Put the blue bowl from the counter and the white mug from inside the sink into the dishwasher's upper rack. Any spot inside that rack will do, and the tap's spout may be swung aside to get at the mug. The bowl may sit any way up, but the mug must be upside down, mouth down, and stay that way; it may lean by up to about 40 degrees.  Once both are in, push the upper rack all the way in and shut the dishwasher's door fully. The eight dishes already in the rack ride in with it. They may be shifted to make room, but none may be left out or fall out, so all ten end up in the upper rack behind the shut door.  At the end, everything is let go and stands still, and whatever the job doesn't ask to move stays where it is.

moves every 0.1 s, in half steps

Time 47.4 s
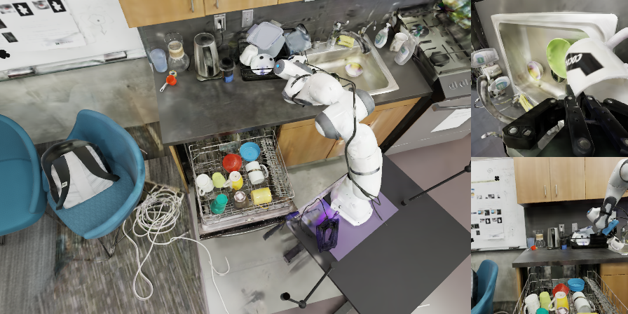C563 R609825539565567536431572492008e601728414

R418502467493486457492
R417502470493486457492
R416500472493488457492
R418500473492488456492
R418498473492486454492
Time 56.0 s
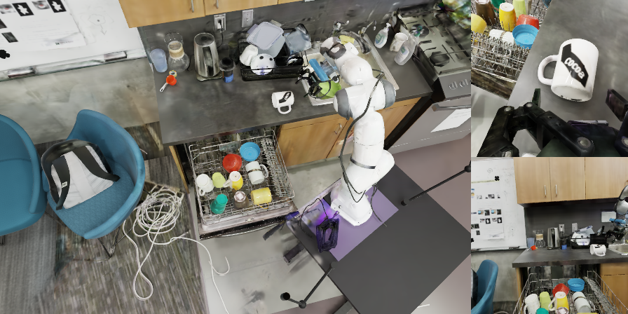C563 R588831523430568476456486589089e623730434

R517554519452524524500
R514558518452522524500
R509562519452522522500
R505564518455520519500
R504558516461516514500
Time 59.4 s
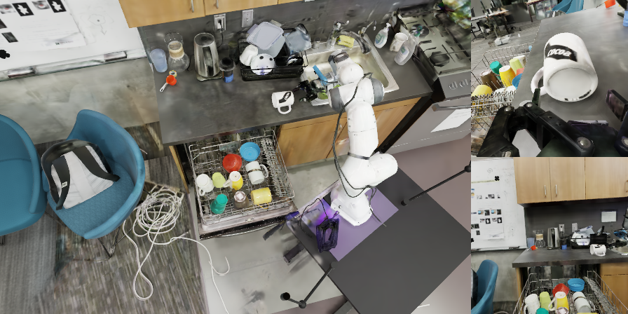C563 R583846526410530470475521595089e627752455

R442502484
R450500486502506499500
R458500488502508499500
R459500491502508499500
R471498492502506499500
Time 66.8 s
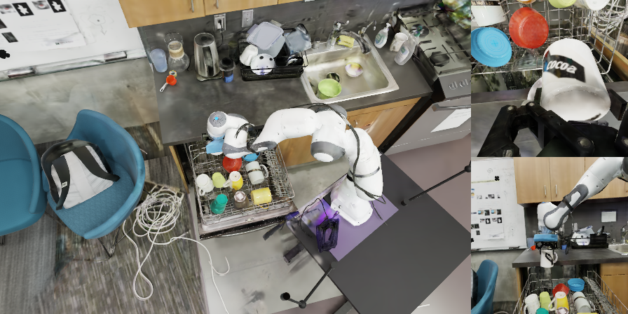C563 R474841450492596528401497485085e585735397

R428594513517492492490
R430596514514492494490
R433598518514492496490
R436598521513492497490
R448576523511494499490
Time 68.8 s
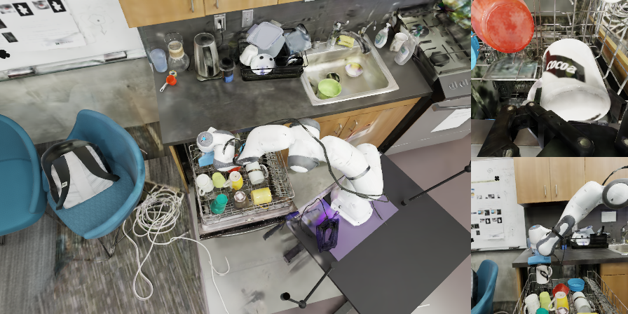C563 R463871454495593536402503479085e569759398

R486518513
R489518511
R492514508
R495508505
R496502501
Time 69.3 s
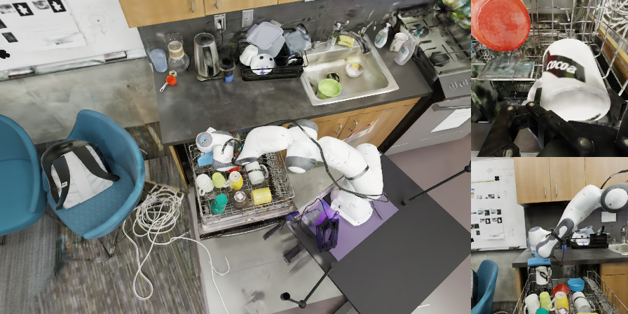C563 R461873456495593536402503479085e567762399

hold
R501496496
R503496497
R505498495
R505498495
R505498495
R505498497
R507498498
R506498500
R506498500
R507512496
R508528494502500501490
R506552493
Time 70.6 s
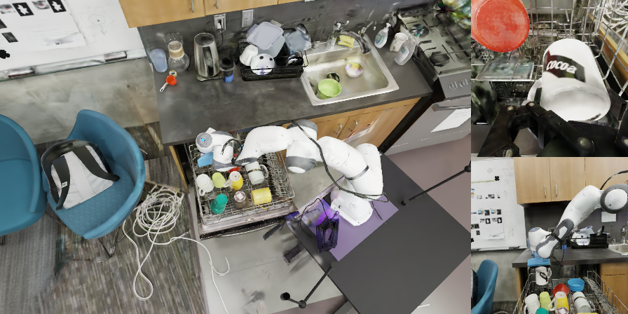C563 R461875455495593536402503479085e567763399

R503572497
R499588498
R494596500
R491594504
R484590506
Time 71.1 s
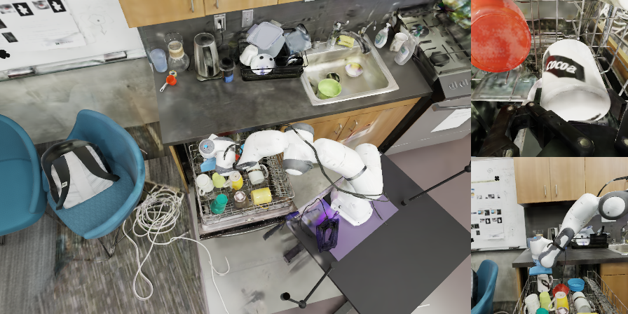C563 R464889454496593536402504479085e565770400

R481578507
R479568507
R479560507
R480554505
R480538505
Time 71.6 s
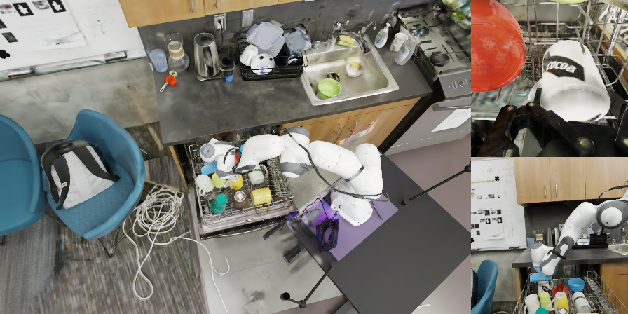C563 R464899454496593536402504479085e563777401

R482526505
R482516503503500505514
R482512503
R484510504
R486512504
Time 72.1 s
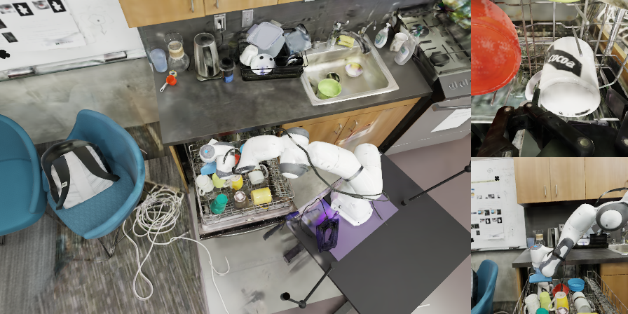C563 R462900455495593537402503479089e563779401

R491516504
R495516503
R496518501
R496518499
R497518497
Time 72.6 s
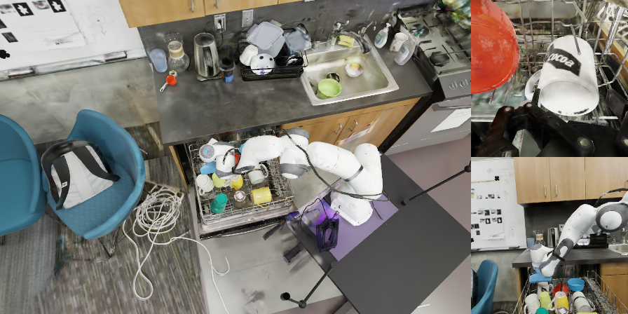C563 R462899455494593537402502479089e563779400

R497518495
R499496487
R500476479
R503446466
R509418455
R524386442
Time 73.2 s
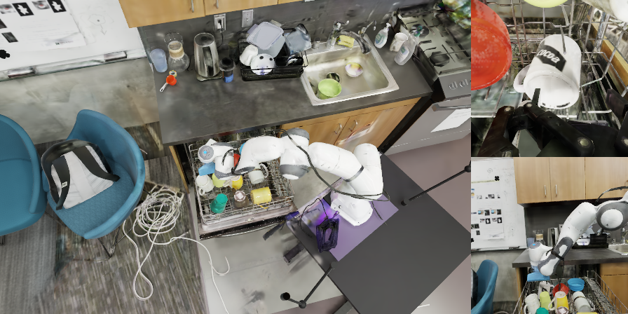C563 R458894452491592538402500478089e563776399

R544364438
R559364440498502493500
R571370441496502491500
R572396450497502489500
R572418460497502489500
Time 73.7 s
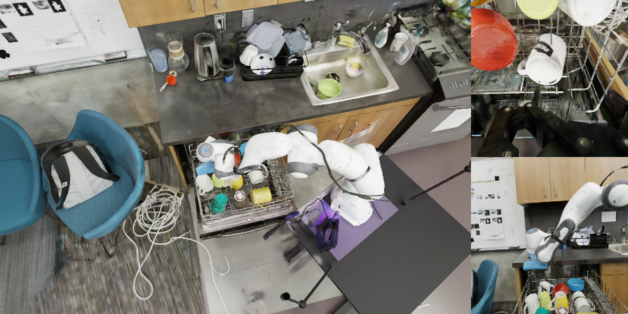C563 R458873443489592538403498477089e567760393

R566450473499502489500
R559474483498502491500
R551488487498502491500
R546494492500502492500
R540494490500502492500
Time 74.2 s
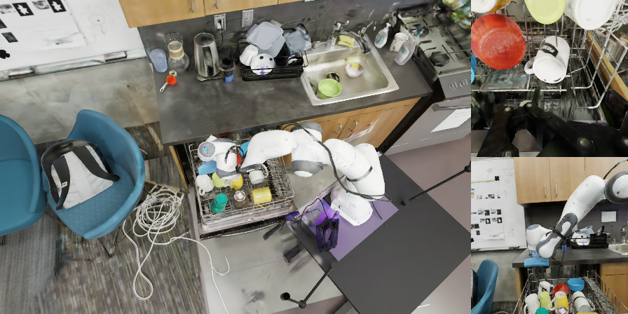C563 R462869442491592537403499478089e570754392

R538492492500502494500
R534490491500502494500
R529494494500502494500
R522498496
R511502499
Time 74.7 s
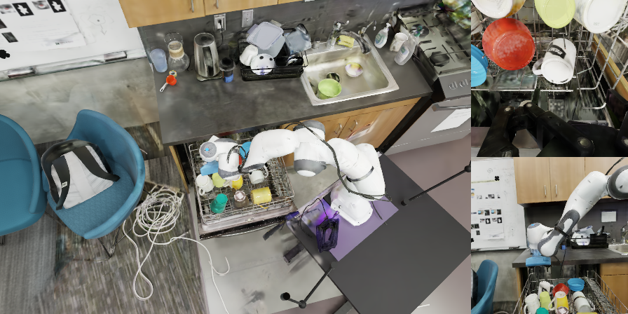C563 R466867440494593537402502479089e572751391

R504506501
R497506503
R495504503
R493502502
R491502502
R491502502
R491502502
R491502502
R491502502
R493502502
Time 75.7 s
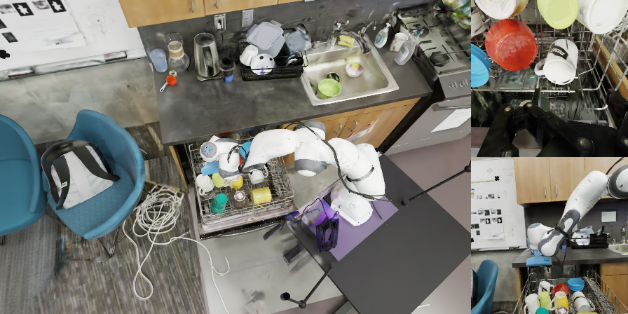C563 R467867440494593537402502479089e572751391

R493504502
R496504501
R498504501
hold
hold
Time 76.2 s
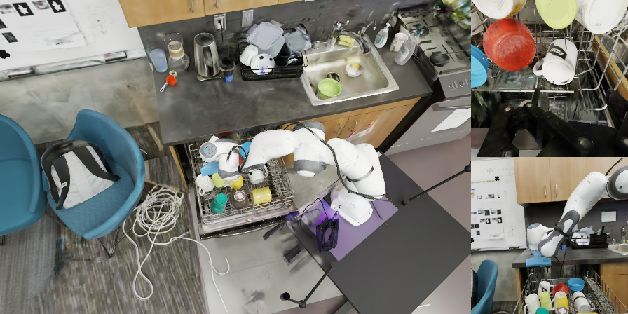C563 R466868440494593537402502478089e571752391

hold
hold
hold
R512498472508498500460
R523496446516494500460
R533496426521494500460
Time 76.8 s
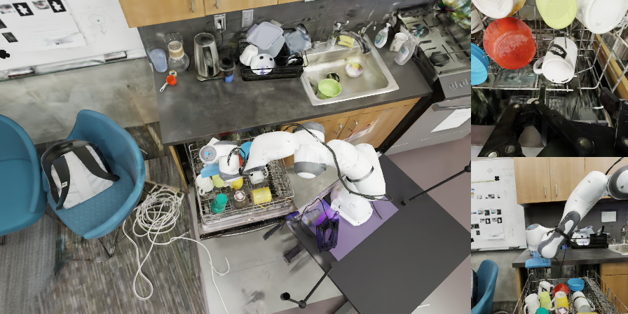C563 R466868439494591541402503478075e571752389

R545494407523492500460
R552490403523492500460
R558484406523490500460
R561484409523492500460
R564484412523492500465
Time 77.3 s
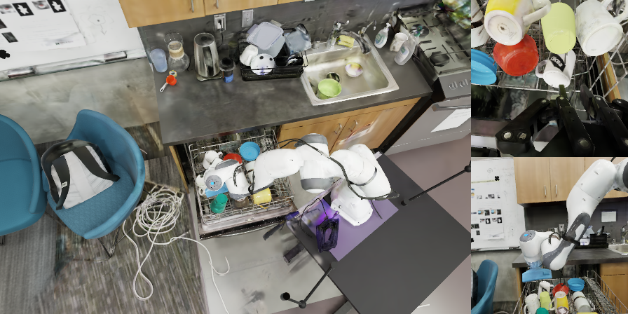C563 R471868420491582557404508473021e574749373

R568484413523492498474
R568484413525492499484
R568482413525494499494
R567484415526494497500
R566486415524494496500
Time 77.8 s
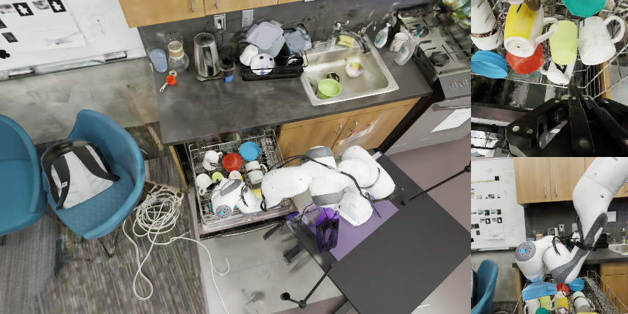C563 R478867403488570570405513470000e580747359

R563488416524492496500
R561490417524492496500
R558496419526492497500
R556502420526492497500
R554508420526492497500
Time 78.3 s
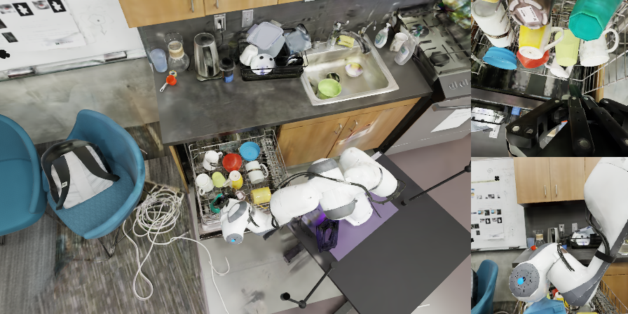C563 R487865386484558580407518468000e585748347

R549520420526494497500
R546526419524494496500
R537530419523494498500
R530542421523492498500
R527552425523494498500
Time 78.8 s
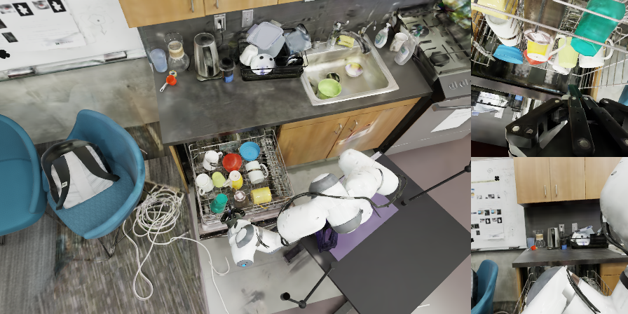C563 R494869370481545587408523468000e589755336

R526560430521494498500
R517576453516496496500
R509590474511498497500
R504586493507500498500
R500572508
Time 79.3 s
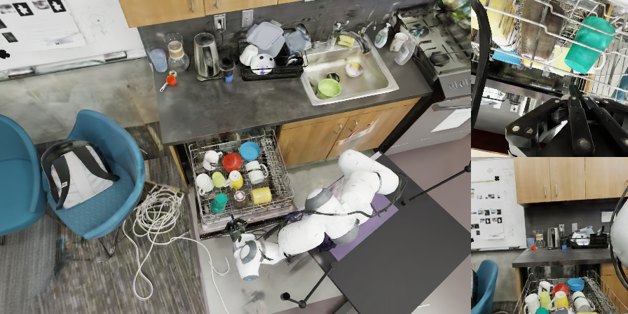C563 R497882363477536590409526466000e588767329

R499558518
R498536520497504495500
R498522522495504495500
R498514522495504495500
R498512522493502494500
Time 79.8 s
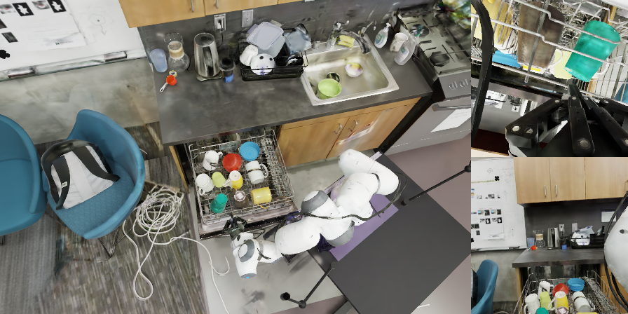C563 R496886367478534591409526468000e586772329

R498512531495500495500
R495512540495500495500
R489512568495500495500
R484512593497500497500
R484512610
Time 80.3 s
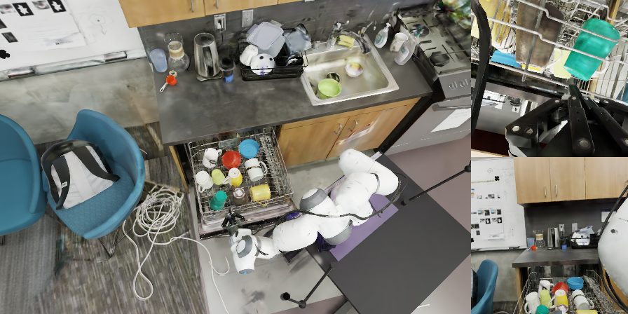C563 R493886373478534592408526469000e584772331

R485514620
R488514623499500498500
R489514620498500499500
R490514616500500500500
R491514612
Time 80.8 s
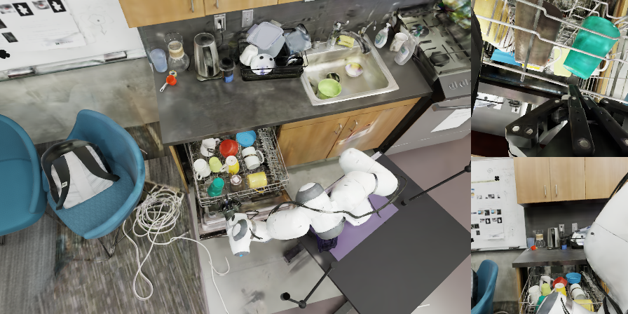C563 R489886393478532592408524470000e580773336

R493512608500500500500
R493512608500500500500
R492512610500500500500
R492512610500502500500
R491512612500502500500
